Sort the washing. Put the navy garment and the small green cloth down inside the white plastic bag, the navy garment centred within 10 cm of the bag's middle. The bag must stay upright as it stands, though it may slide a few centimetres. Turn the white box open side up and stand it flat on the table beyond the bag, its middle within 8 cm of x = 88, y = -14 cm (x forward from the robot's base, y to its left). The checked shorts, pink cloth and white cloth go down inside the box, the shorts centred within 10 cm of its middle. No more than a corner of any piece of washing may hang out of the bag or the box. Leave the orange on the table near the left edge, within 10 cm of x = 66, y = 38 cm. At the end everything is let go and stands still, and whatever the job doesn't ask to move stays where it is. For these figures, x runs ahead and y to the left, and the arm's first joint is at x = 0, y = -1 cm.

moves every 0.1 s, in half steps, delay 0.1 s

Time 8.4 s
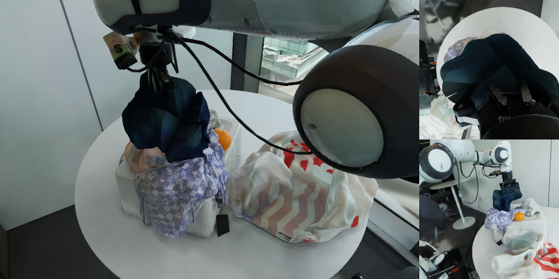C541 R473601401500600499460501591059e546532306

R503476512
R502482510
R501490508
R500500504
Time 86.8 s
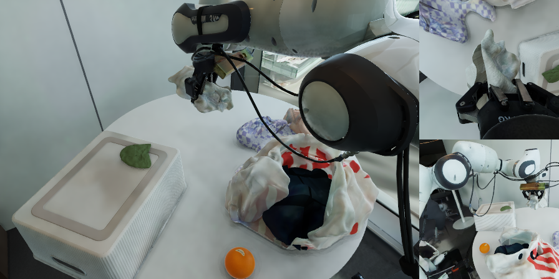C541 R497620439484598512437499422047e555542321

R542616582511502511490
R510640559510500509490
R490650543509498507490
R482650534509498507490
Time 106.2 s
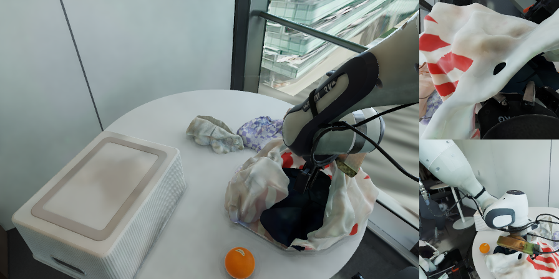C541 R570654377501600499436500423088e577510290

R496314502
R489304500
R483308496
R451330488506498504500
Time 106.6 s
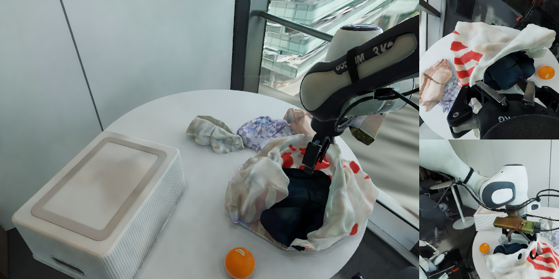C541 R571629377501600499436500423088e588505275

R417352483511494504500
R371400473517490504500
R340440466521486504500
R324476460524484505500
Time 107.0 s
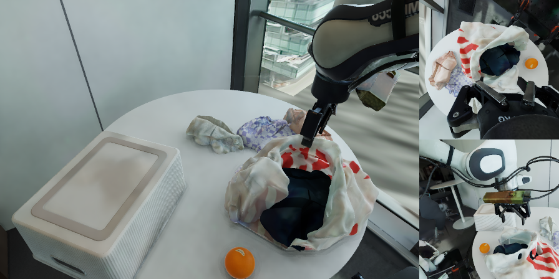C541 R560606374499600505438503421088e596504262

R321500457527484506500
R319512458527484508500
R321514459528484510500
R321512459526484511500
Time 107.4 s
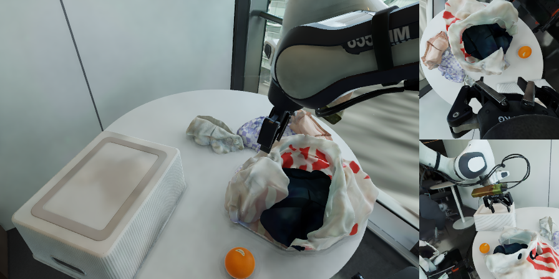C541 R534604367496598517445512418088e596504258

R320510461526484511500
R319510462525484509500
R315512464525484509500
R311516465524484509500
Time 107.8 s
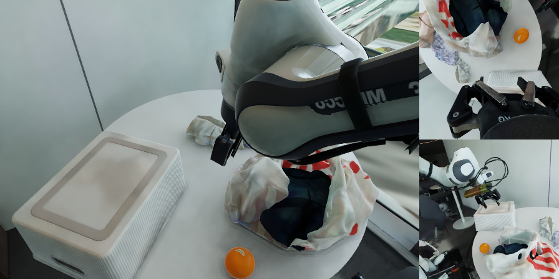C541 R510603360491595530451522416088e593503258

R308518467524484509500
R304516469524484509500
R298516471522482510500
R295518468520482511500
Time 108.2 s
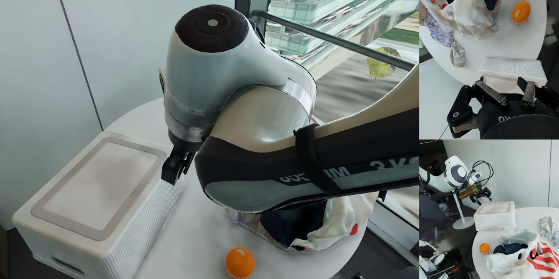C541 R486603353485589543457534416088e585503261

R293518469519482509500
R290520466519482509500
R286522463517482510500
R285524461517484510500
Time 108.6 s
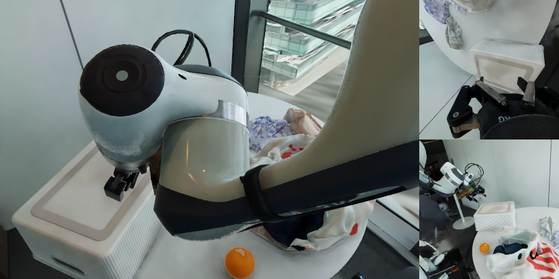C541 R461602347478582554463544418088e573505267

R287526460517484508500
R340526473511490506500
R391528484503494503500
R437528494
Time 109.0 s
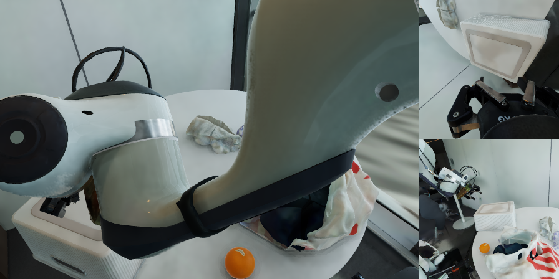C541 R437602342471575560467551420088e561509275

R460524498
R471520493
R475522491
R476522491
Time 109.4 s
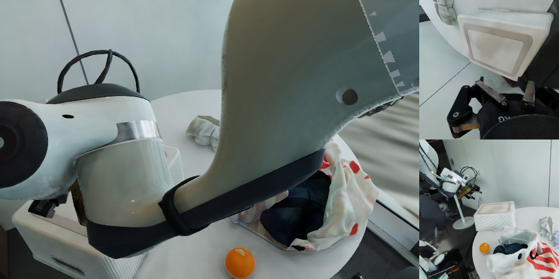C541 R433603343470574560467551420088e558511277

R482518493
R489510496
R497502499
hold
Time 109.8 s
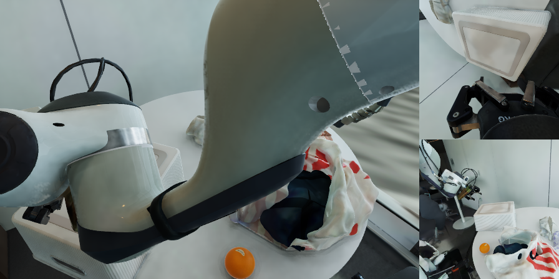C541 R430606342470575559468550419088e555512278

R504496500
R504496500
R506496499
R506498499
R506498498
R506498498
R506498498
R506498498
R506498498
R506498498
R506500498
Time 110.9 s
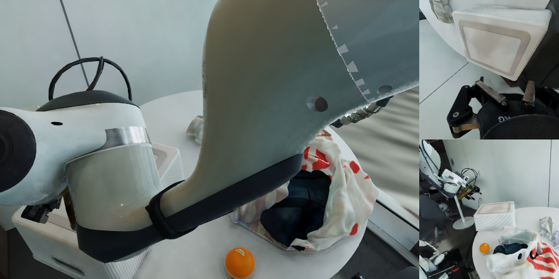C541 R430605342470575559468550420088e555512278

R506502498
R504502498
hold
hold
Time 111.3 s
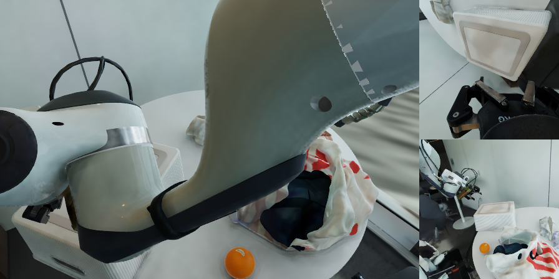C541 R431605342470575559468550420088e555512278

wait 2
R496510495501498497500e494504502
R488536483503494492500e479512511
R474572465507490482500e456528525
R456612447513484475500e429548541
R432644431518478471500e404574561
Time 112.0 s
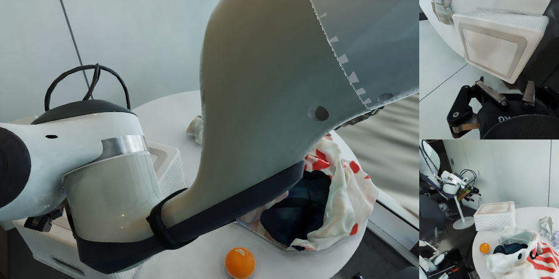C541 R431610338473576560472553420088e553513278

R408660422519476472500e385598577
R389658419520476481500e377622589
R374646419518480490500e380644597
R366624425516484502500e388658598
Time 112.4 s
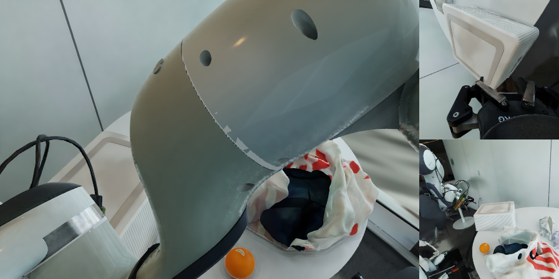C541 R424631323478572566492566426088e541523284

R361598435510492513500e402668596
R366570455506502524500e419672589
R378546478499510529500e435670582
R394528502496518532500e451662573
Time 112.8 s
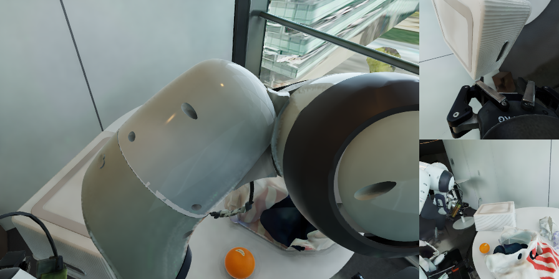C541 R409644310471563572496574433088e528541294

R414518524494524531500e466646562
R435514536492524527500e476624550
R453512538490522522500e485596537
R467512534491516515500e491566525
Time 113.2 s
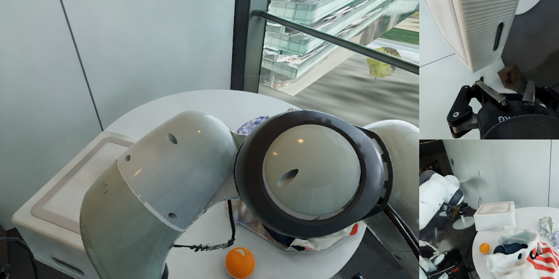C541 R399645309468558575482574435088e522558301

R477506527491512510500
R482502523492508508500
R483498522494506507500
R485498522496504506500
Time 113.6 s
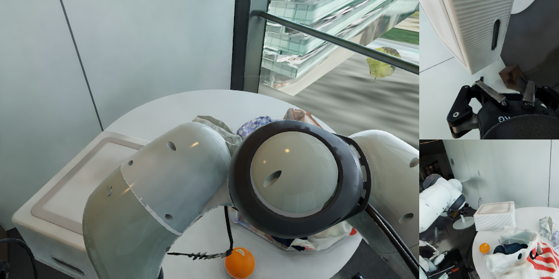C541 R397646310470559575478572434088e521563302

R485498522496504506500
R489502520496504506500
R493504514
R495504504
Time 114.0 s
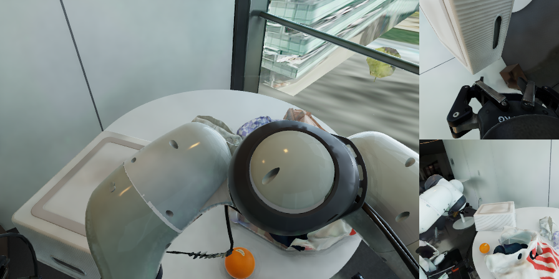C541 R396646313470559575475571434088e521564303

R497502497
R498498494
R498496496
R499496498
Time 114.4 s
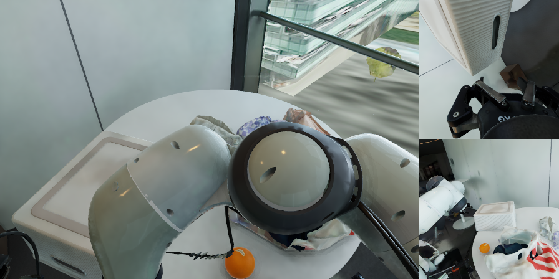C541 R395647313470560574474570433088e522566304

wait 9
R501496502
R501496502
hold
R504512509507500495500e493506494
R514552529524502485500e478536479
R530600550550502470500e459576459
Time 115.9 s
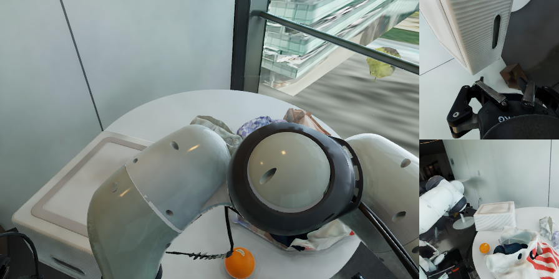C541 R396647314470558576474571435088e521567303

R548636562575504457500e440622432
R556652550595502448500e434664406
R558640523605502446500e439688387
R553608492608500452500e455690380
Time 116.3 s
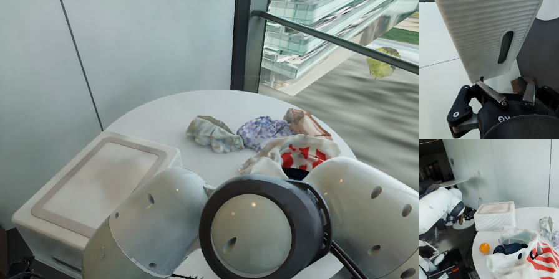C541 R403661323477528593489594469088e515577296

R543570469595500464500e474670387
R531542465570502475500e489632413
R519526479541506485500e499588446
R513520494518508490500
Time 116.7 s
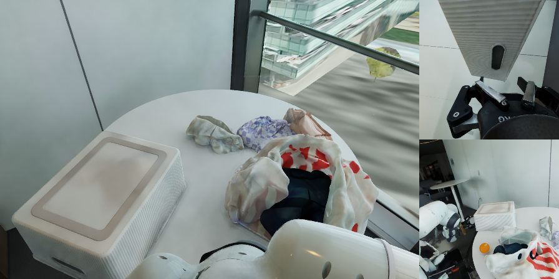C541 R408669319474486596504599516088e510596282

R511520506505510491500
R512524508501510491500
R515530504499508492500
R517534499499506492500
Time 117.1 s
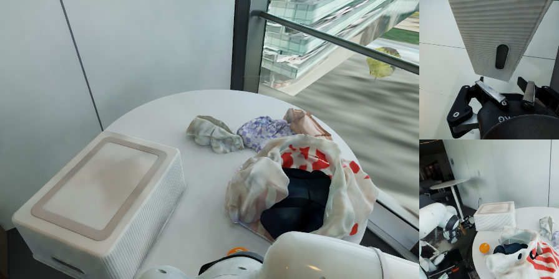C541 R408667320476480595505598522088e509600279

R516536497497506493500
R514528496498504496500
R508514499
R504504500
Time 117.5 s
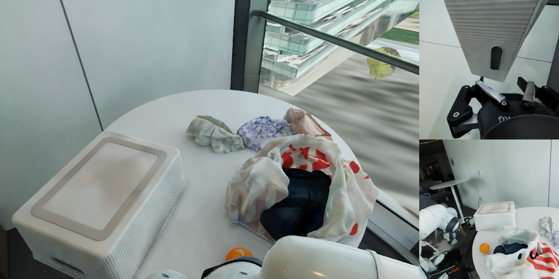C541 R410672319476481595508597521088e510602279

R501496502
R499494503
R498496501
hold
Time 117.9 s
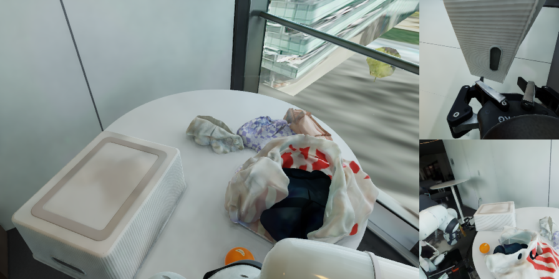C541 R410672319478481596508597521088e510603279

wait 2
R506498519
R512496538499500498500
R518494551
R519494555e498452531
R518492553e497444529
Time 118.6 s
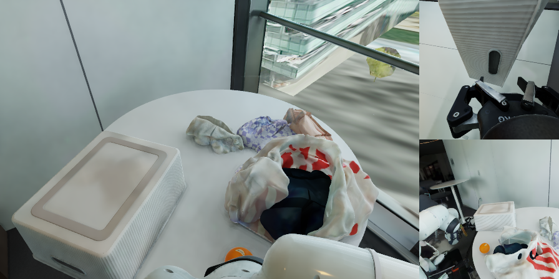C541 R412672324480481596509597521088e510603281

R517492549497494499500
R517492549496494500500
R519494550494494501500
R517498539494494501500
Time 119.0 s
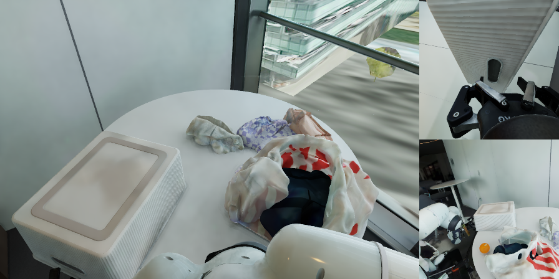C541 R414671331480479596509597523088e511600284

R511502526494494501500
R507484512493494499500
R504464505494494501500
R503442507494494501500
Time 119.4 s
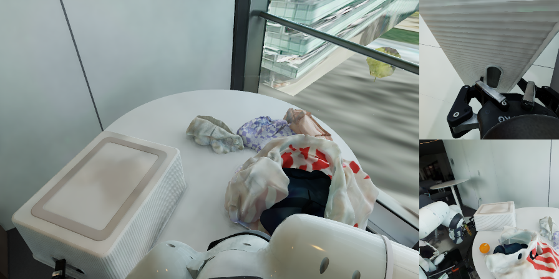C541 R415670335479480596509597523088e511597287

R507426510494496501500e500398520
R513414516494496501500e506386524
R515402520496496500500
R518388527
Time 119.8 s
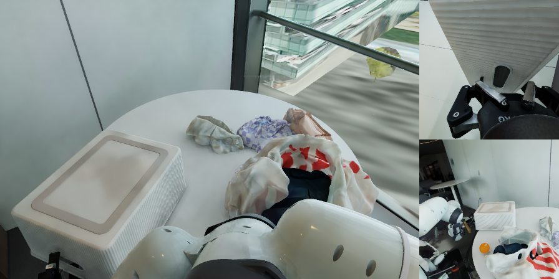C541 R414661335479480596509597522088e511588289

R521380534
R527378538498496496500
R531378541
R532380545499498494500
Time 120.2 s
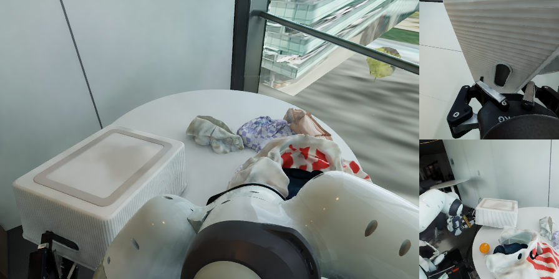C541 R415645339479479595507597523088e513575292

R533382547501498493500
R535386550503498492500
R537388552504498489500
R539392555508498488500
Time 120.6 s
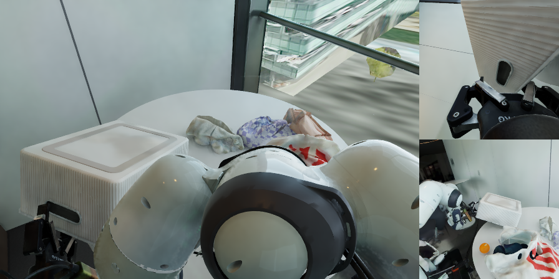C541 R417628345479476595508596526088e518562296

R540394559510498487500
R542396563514496487500
R541398565518496486500
R540398568525494483500
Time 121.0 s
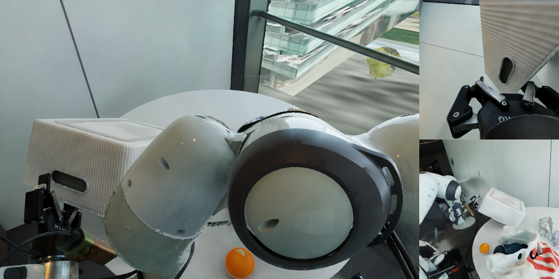C541 R421613353479471593511594532088e523551298

R538400569533494480500
R530430550523496483500
R522460532514496487500
R514484513505496491500
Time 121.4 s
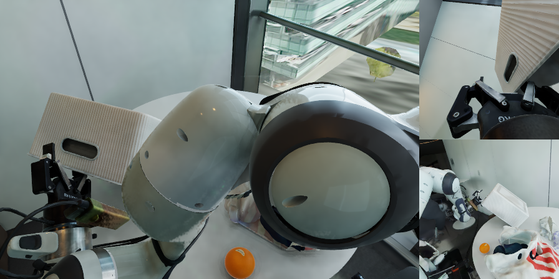C541 R424599362477459588517588545088e528545298

R510496502501496493500
R508496503499496494500
R509494505499496494500
R507492506
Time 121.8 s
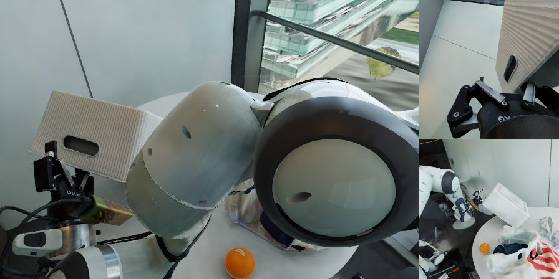C541 R425599362476459588518587546088e528544298

R506492504
R503494503
hold
hold
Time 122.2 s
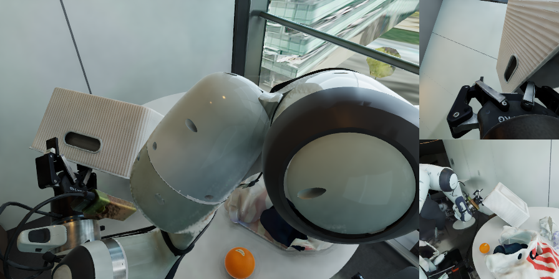C541 R426598363473459587519586547088e530541298

R499506498
R500506500
R500504500
R498504501
R498504501
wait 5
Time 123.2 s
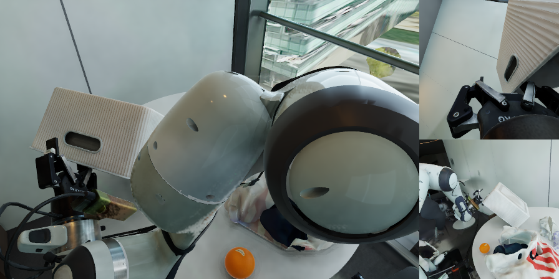C541 R426598363473459587519586547088e530541297

hold
hold
R501500502499502503460
R501498502499502503460
R501498502501502502460
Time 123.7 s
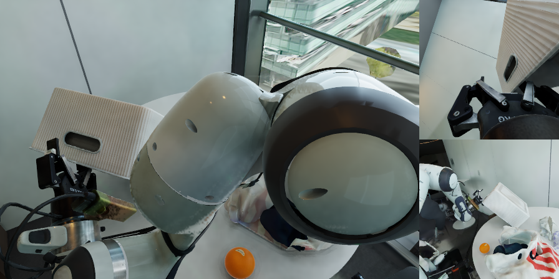C541 R426598363473459587519587546080e530541297

R500498500500502500460
R499496498500500500460
R498492496503500501460
R498492496503500501460
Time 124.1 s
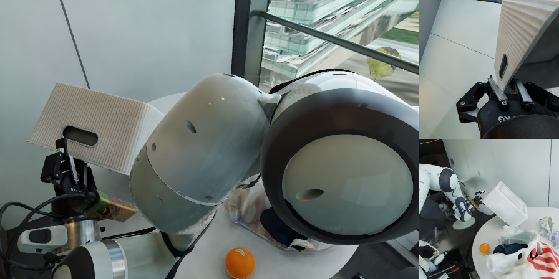C541 R426599363474460588519587545039e530541298

R498492496503500501466
R498494496502500499476
R500494496502500499486
R500496496
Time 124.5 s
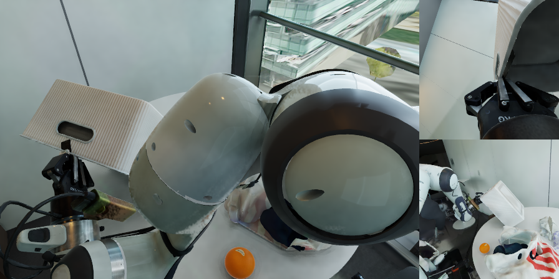C541 R426598363474460588519587545004e530541298

R501496497
R501496497
hold
R510466518485502506496
R516434537466504512496
R525410559451506519496
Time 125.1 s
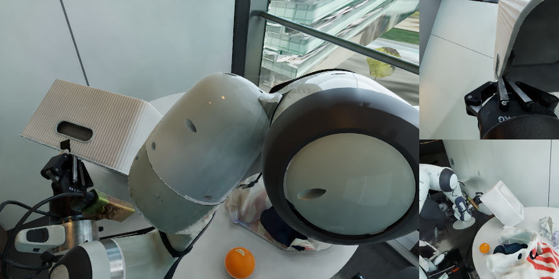C541 R426597364476461589518588544005e531540298

R531396572442504523496
R537402576441502525496
R543416575442502527496
R547432575444504526496
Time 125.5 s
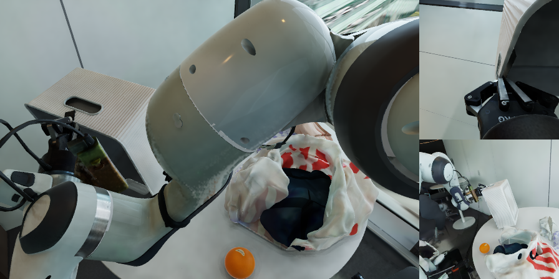C541 R429585374483485597509598517005e541529297

R550440576446506527496
R551448578447506529496
R551452578447506529496
R553458578447506529496
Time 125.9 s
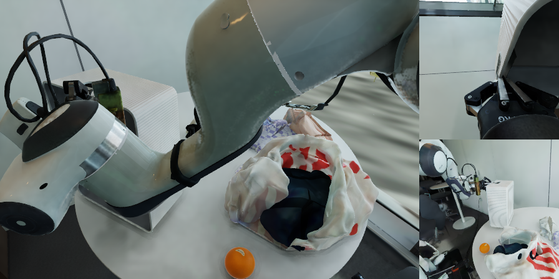C541 R437580385488512599495599487005e552522297

R553462578450506530496
R554470575450506530496
R553476573450506530496
R555498572451506532496
